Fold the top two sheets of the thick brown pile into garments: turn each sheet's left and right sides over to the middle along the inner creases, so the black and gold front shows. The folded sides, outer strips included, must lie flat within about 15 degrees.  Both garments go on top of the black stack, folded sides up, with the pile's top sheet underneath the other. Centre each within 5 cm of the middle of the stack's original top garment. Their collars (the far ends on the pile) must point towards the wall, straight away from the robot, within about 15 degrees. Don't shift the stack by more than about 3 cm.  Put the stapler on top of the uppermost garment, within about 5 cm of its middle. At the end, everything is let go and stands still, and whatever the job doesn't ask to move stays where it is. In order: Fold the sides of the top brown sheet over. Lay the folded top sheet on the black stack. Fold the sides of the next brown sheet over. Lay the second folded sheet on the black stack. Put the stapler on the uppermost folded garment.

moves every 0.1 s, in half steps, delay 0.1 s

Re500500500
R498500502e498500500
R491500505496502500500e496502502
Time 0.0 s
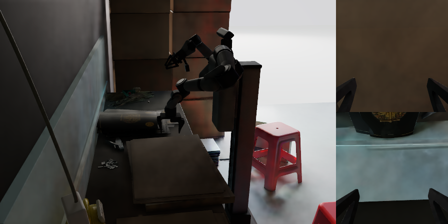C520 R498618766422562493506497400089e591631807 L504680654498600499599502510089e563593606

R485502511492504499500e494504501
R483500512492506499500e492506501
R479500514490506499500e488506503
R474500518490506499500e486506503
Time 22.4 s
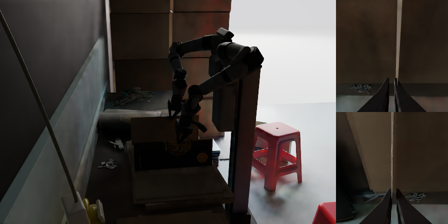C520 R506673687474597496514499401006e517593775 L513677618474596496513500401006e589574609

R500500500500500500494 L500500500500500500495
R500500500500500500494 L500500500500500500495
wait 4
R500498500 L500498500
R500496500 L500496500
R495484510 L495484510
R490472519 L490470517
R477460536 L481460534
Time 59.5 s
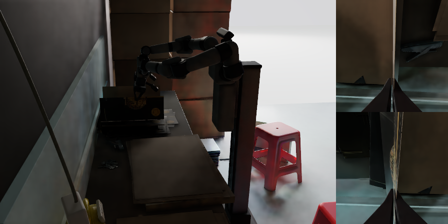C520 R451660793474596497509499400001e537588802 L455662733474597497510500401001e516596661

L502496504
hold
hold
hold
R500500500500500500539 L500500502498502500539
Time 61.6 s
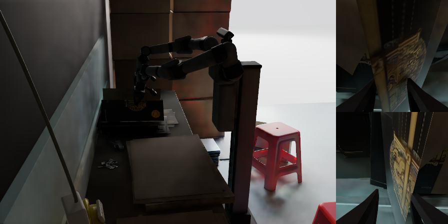C520 R450661794474596498509500400039e537589802 L452675752472596495510498401038e516602683

R502506484 L509484537
R503514468 L513456513
R505524450 L507462469
R500524440 L494482431
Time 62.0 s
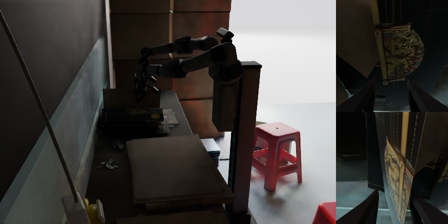C520 R451664790474597498508500400039e537589801 L455671758474597499508501400038e517602686

R500528438 L495504409
R502532438 L497506409
R503538444 L500498420
R505544446 L501496426
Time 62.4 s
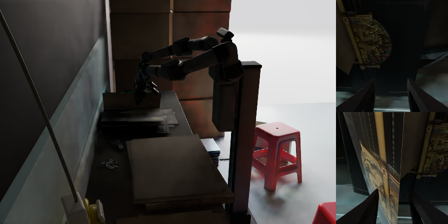C520 R451670778474596498509500400039e535591800 L455671743474597498509500400038e515601671

R505550452 L501496424
R508558453 L499496422
R508524459 L499484430
R506490462 L499476444
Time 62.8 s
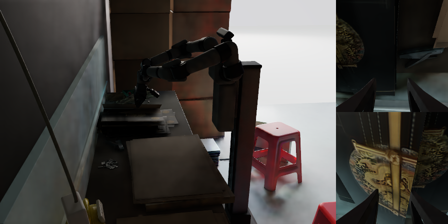C520 R452679768474596498509500400039e533594799 L456670729474597497509500400038e517598658

R498470474 L502474458
R494470479 L503478468
R497482486 L500486478
R501486490 L499490486
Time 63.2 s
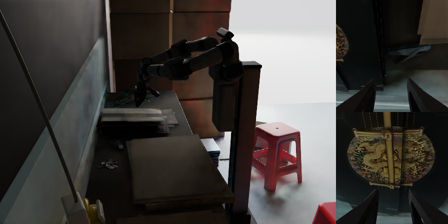C520 R453676763474596498509500400039e533593798 L457666721474596497510500400038e519594651

R501482490 L503490492
R499478490 L503490494
R499482492 L501492494
R503486494 L501492494
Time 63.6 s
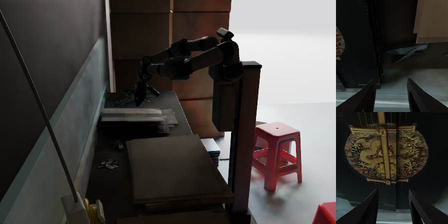C520 R453673761473596497508500400039e533592798 L457665718474596497510500400038e520593649

R502488496 L500492496
R503486494 L498492496
R500486496 L500492496
R500490498 L500494498
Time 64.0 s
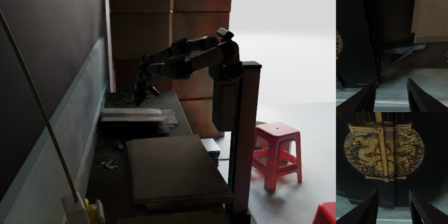C520 R453671760473596497508500400039e533591798 L457664717474597497510499400038e520592648

R502496500 L500494502
L500496504
L500496504
L500496504
L500496504
L500496502
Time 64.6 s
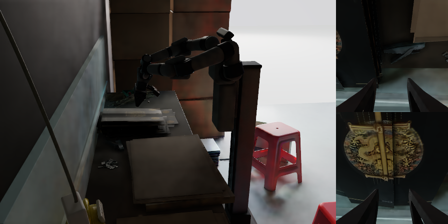C520 R453671760473596498509500400039e533591798 L457664717474596497510500400038e520592648

hold
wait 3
R499500494500504500514 L501502492
R495502487498510500514 L504502482
R485504472494520499508 L508504461
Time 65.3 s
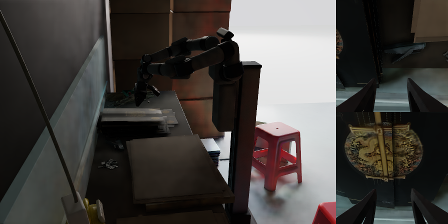C520 R453671759474597498507500400048e533591797 L457663716474596498509500400038e521592646

R478504460492528499500 L511506443
R474506451492532499500 L515512429
R476506452492534499500 L513510425
R476508452490536499500 L513510425
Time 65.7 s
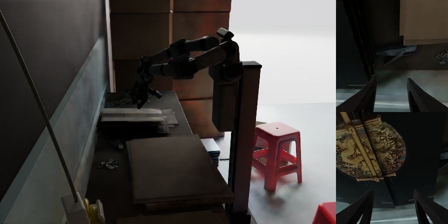C520 R450671751475597498487495401052e530592795 L460664706474597499509501400038e525590639

R476508452490536499500 L511508425
R477510450492536499500 L513510425
R481514448492534497500 L513510427
R483518448490534497500 L515508427
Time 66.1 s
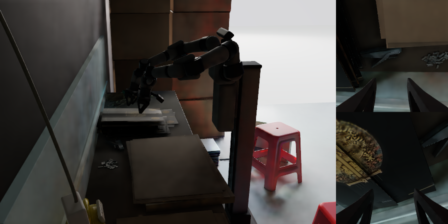C520 R444671742474596500461489409052e526595792 L463666693474597499509501400038e531587631

R481516446490534497500 L515508425
R481512448490536497500 L513508425
R479512444488534497500 L513510425
R477510448490536499500 L515510427
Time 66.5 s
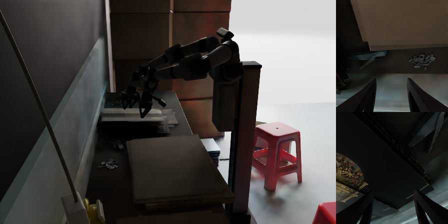C520 R440673732475597499440484422052e521599787 L466667679474597499509501400038e538585624

R479512450490536499500 L517510427
R481512446490534497500 L517510427
R479512448490536497500 L517510427
R480518452490536497500 L515510429
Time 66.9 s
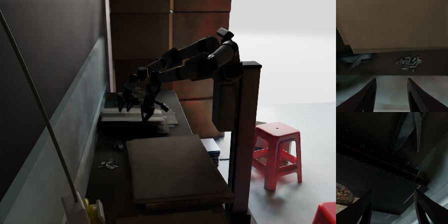C520 R436675722476597500422480441052e516604780 L470669665474596498509501400038e545583619

R484528456488534497500 L517510431
R491548469490534497500 L515510445
R494562479490534497500 L512510457
R494570483490534499500 L508508479
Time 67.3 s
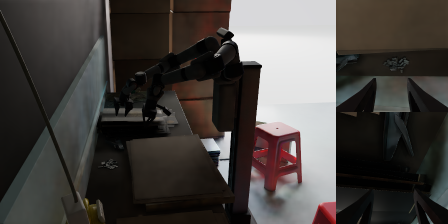C520 R433680716478597499409479463052e513611771 L472669654473596498510501400038e550582615

R493572485490534499500 L505508488
R493570487492526499500 L505510494
R493562489494518499500 L502510496
R492546495498512502500 L504510496
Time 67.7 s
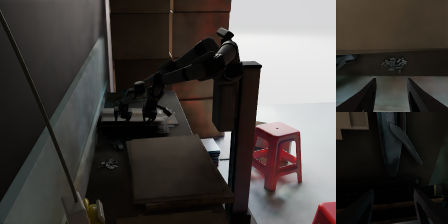C520 R432694713480598498404479484052e512620765 L472669652473596498509501400038e551581615

R492536497500508502500 L504508496
R490530497 L502506496
R490528499 L500504498
R492524499e503522492
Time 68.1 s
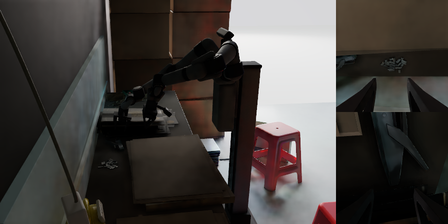C520 R431701713480598498403480488052e511624761 L473670652473596498509500400038e551582615

R494520499e505520494
R498520500
R500518500
R496514502
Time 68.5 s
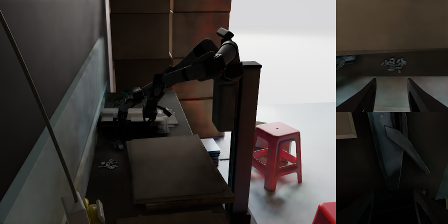C520 R430704712479598498403479488052e512627759 L473670652473596498509500400038e551582615

R494514501
R494516501
R498512500
R498508500
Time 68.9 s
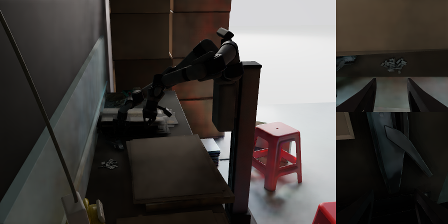C520 R430706713480598498403480488052e512627758 L473670652473596498509500400038e551582615

R496504502
R496502500
R496502502
R496502502
R498504502
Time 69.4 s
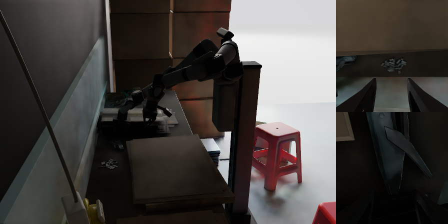C520 R430706712479598498403479488052e512628757 L473670652473596498509500400038e551582615

R500504502
hold
hold
hold
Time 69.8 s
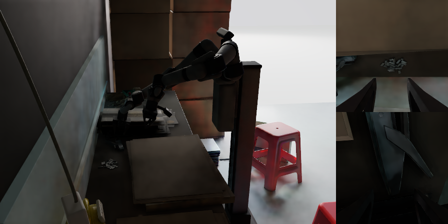C520 R430706712479598498403479489052e512628757 L473670652473596498509500400038e551582615

R498508500
R496518500
R496528498
R498530496
R499524494
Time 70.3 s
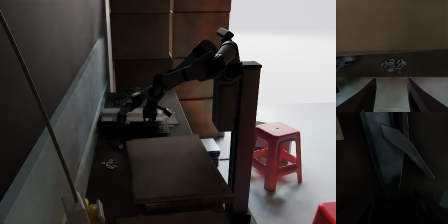C520 R428710713478598499403478489052e512629755 L473670652473596498509500400038e551582615

R499518494
R498514496
R498514496
R498516496
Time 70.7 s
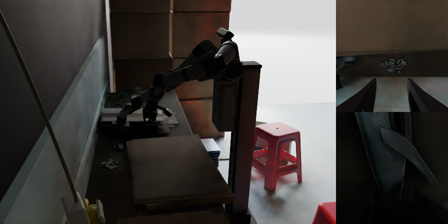C520 R427714713478598499403478489052e512630752 L473670652473596498509500400038e551582615

R498516496
R500512496
R500504496
hold
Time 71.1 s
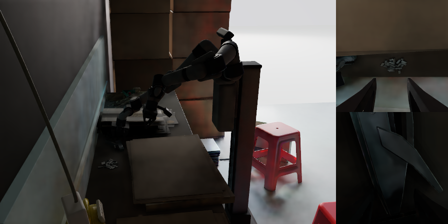C520 R427716712479598499403479489052e512631749 L473670652473596498509500400038e551582615

hold
hold
hold
R500500500500500500460
R500500500500500500460
